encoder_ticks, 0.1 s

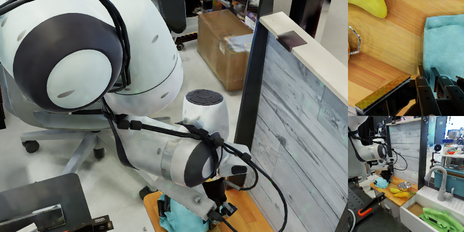R joints 12 59 4 -101 -27 160 12, 581 178 21, 5 -8 -100, -47 88 -10, 9. Camera 296 -405 886, 25 72 -65, 95 -33 0
2185,2721,2097,899,1737,3870,2181,9

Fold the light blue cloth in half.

2271,2663,2037,854,1709,3856,2260,0
